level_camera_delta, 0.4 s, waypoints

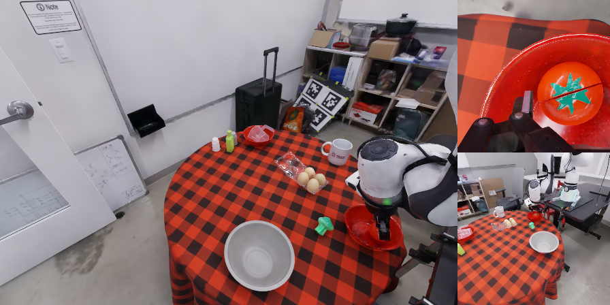R 458 618 356, 39 92 -2, -34 12 -93, 72. Camera 674, -3 63 78, 100 5 0

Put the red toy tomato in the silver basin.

R509528502501500501499
